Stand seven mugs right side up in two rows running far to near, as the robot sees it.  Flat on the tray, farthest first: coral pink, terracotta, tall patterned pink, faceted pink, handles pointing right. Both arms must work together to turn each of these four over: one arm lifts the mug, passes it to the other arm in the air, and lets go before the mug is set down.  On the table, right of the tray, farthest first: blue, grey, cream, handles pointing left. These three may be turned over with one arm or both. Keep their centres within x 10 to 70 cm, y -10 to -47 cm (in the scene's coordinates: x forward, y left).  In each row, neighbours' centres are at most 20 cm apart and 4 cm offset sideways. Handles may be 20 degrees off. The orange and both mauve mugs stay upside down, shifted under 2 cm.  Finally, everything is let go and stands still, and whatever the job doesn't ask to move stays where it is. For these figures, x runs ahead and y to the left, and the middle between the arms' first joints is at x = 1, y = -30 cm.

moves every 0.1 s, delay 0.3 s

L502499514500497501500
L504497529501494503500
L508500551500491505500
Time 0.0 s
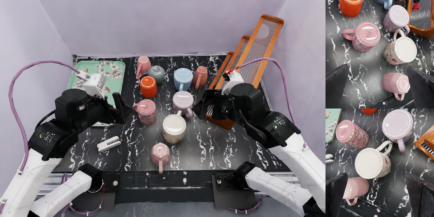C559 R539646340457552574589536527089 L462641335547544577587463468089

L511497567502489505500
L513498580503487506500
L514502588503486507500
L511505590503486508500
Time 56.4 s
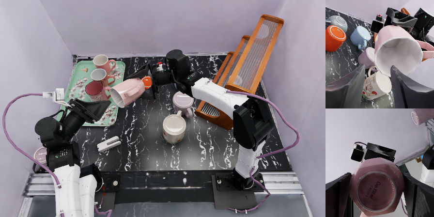C559 R469643358402521499520588457076 L447640341551491585556429459039

R500504501
R500504501
R500503500
R500504500
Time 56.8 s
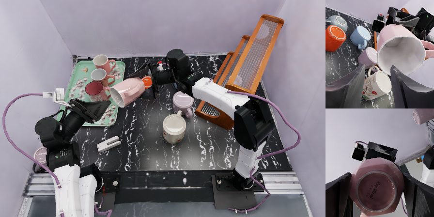C559 R470642358402521500519588458076 L447640341551491585556429459039

R500503500
R500503499
R500502499
R500502499
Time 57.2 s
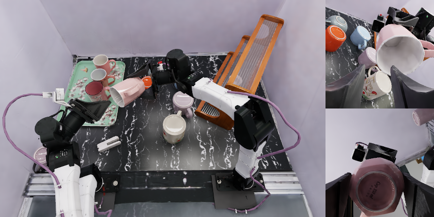C559 R470642359402521500519588457076 L447640341551491585556429458039

R500502499
R500502500 L499500507501497501500
L499501514502493502500
L504501520502493502500
L508502525502492502500
L509501525503493501500
L510499523504495500500
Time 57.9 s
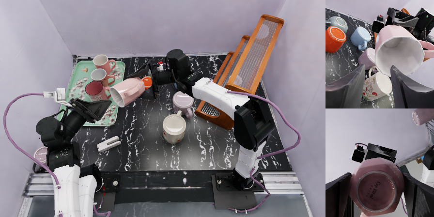C559 R470642359402522500519588457076 L449640343551491585557430458039

L507497519504496500500
L507498515504497500500
L507501509502499500500
L507502504501501500500
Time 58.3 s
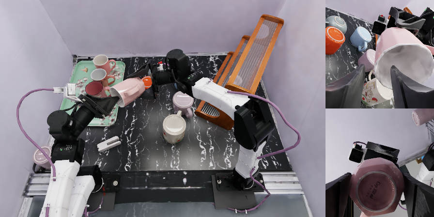C559 R470642359402522500519588457076 L454642348551492586558429459039

L503502502501501500461
L501501502501500500461
L501500501502500500476
L501499500502501500495
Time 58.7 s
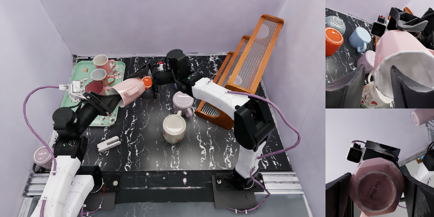C559 R470642358402522500520588457076 L456642350551493585557429459024

R500506500499500499490 L501494500504501500495
R500510501498500498490 L501490500505501499495
R500514501498500497514 L501485499507501499495
R500518501497501496514 L501480498509501499495
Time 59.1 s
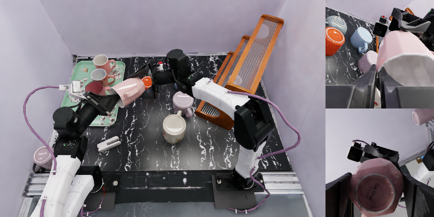C559 R470642358402521500519588457075 L456643350550493586558429461005

R514516498496499495514 L500481499509501499495
R528515495495497495500 L500481498509501499495
R548515495492500490500 L498484501505499500495
R561515495491502487500 L495488505501497501495
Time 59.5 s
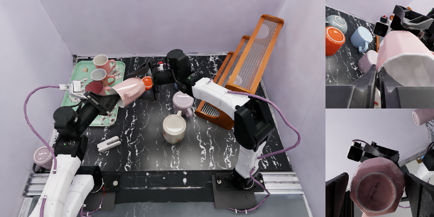C559 R470643358402522500520588456088 L456643351551494586558429461005

R564529491489507475493 L491490509496494503495
R561545487487511464493 L487489512493492504495
R558562482490511454481 L482486512491490506495
R560570481495510447486 L478487512489489507495
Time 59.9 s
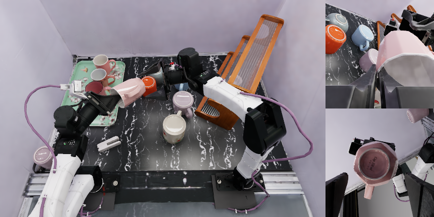C559 R486641359404529504523584451086 L456645351551499586560428464005

R562568485502504444476 L475489509485488509495
R566565488506499441485 L473492506482488510495
R560560492505493441480 L471493501479489513495
R555560494501489441490 L469494497477490514495
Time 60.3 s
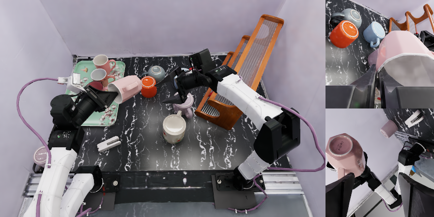C559 R501654355424564512547567442064 L450644355542515589568429480005

R546560495494485443493 L468495492476492516495
R542560492489483444500 L467497488475494517495
R538550490487483451500 L466501485474498519495
R535539488487484457500 L466504482472500519495
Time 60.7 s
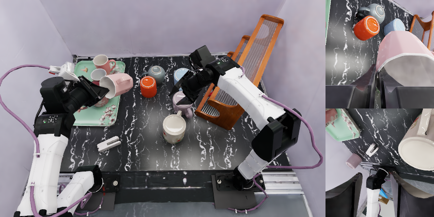C559 R514663357459590518574544450044 L441641356529541587578437504005

R529527489488486467500 L464508481471505520495
R522521490490489474500 L463511480470509521495
R513517492492492484500 L459514483470514522495
R505514494494495491500 L457516486470518522495
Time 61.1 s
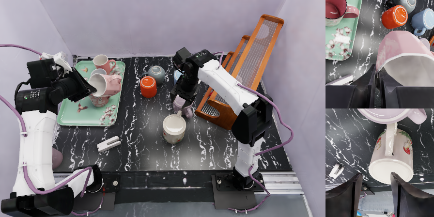C559 R518673358490599509590512457044 L430640354517567572588456520005

R504512494494496493500 L453522497474522522495
R504512495494496493500 L451527507477525522495
R505513494494496493500 L454539521485523520495
R506514493493496493500 L459547533492520518495
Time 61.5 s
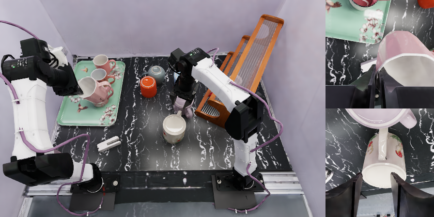C559 R519674358496600508591507460044 L418643354509585551596479518005

R506515492493496492500 L475551530500511510495
R506515492493496492500 L487554526506503504495
R506514492494496493500 L497546513505498499495
R506508494496497494500 L502533503504496498495
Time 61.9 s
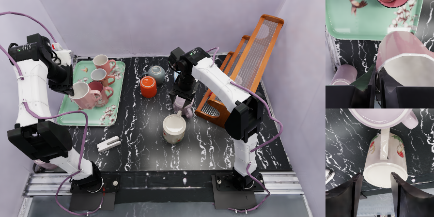C559 R519674359495600508591508460044 L404657362501594534600500498005

R506502496498498496500 L504510497504496498495
R505499498 L506500491502496497495
R503499500 L506494490502496497495
L505493490501497498495
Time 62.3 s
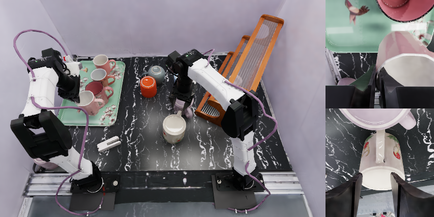C559 R519677357500600502593501463044 L404674364502595531600499498005

L505495491501497498495
L505495491501497498495
L505495491501497497495
L505495491501497497495
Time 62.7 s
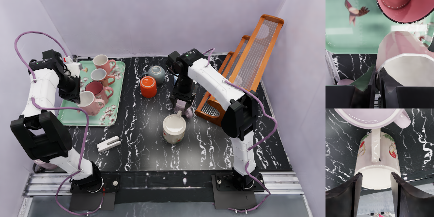C559 R520677357502600502593499463044 L404674363501595532600499499005

L505495492501498498495
L504497495
L503500496
L503502498
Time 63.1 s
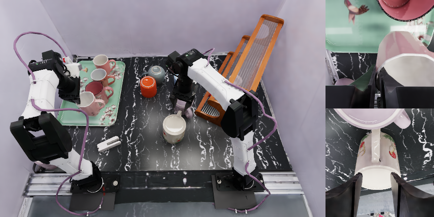C559 R520677357502600502593499463044 L404673362501594533600499501005

L502503499
L502502499
hold
hold
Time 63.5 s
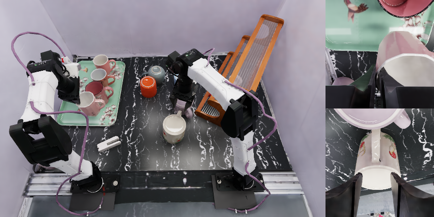C559 R520677357502600502593499463044 L405672361501594534600498501005

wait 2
R496507504502501502500 L496511509502498503495
R492514508504501503500 L491522518505496506495
R490527510505502504500 L491535523506494509495
R490537510505502504500 L490541527506493511495
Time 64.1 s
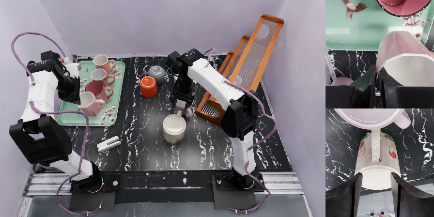C559 R520677357502600502593499463044 L405673361502594533600497501005

R491543505504502504500 L494535522505497509495
R491541502505502504500 L496529516503500505495
R493535497504502503500 L496520508501500503495
R494526495503501503500 L497514502499500502495
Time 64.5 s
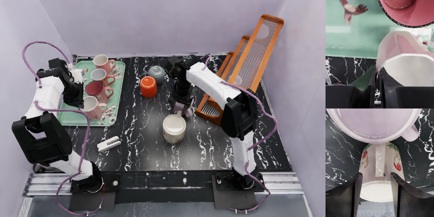C559 R519688359501600503593500463044 L405685363498594533600501505005

R496516496503501503500 L497509502
R498511496502501502500 L496506504
R500508495 L496505505500500503535
R500507493 L496505505500500503535
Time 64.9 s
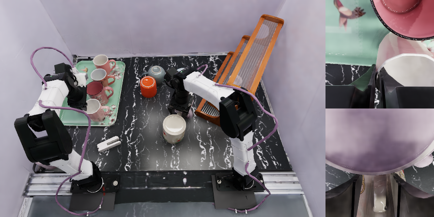C559 R518699357501600503593500463044 L405689362498594533600501505005

R501505492500501500500 L496504504499500503529
R502502491 L496504504
R501499493 L498492495495500501500
R502499493 L501479487492500501500
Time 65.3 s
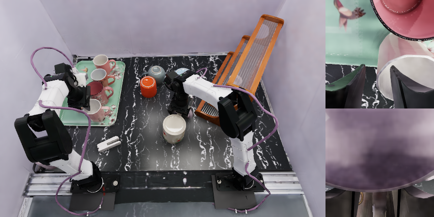C559 R519703356501600503593500463044 L405689363497594533600501505039

R502497494500502500460 L502453493499497501500
R501496495500502500460 L502433500507494502500
R502495495500502500469 L511415511528488501500
R503495496500502500488 L520399518547483500500
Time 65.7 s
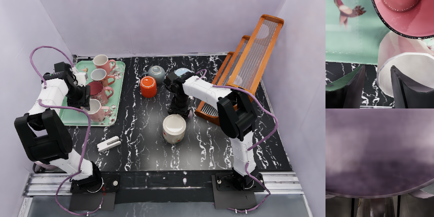C559 R518704355501600502593500464031 L405685362497595531600501506039

R502494495500502501488 L533398513556484492500
R501492495500502501488 L541404511559487486500
R503476484497503500490 L545423505554494477500
R505460474494504498490 L551436502549500471500
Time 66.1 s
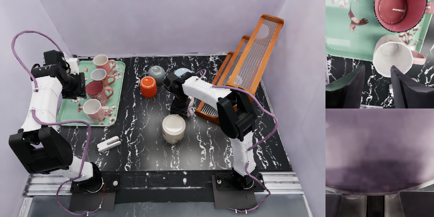C559 R518704355501600502593500464012 L409664366493583555599499515039

R497437465492505501490 L554444496545507466500
R488416459492505505490 L557444491544512464500
R463396459493508523490 L557447485541517463500
R444387456492511538490 L557450480539520462500
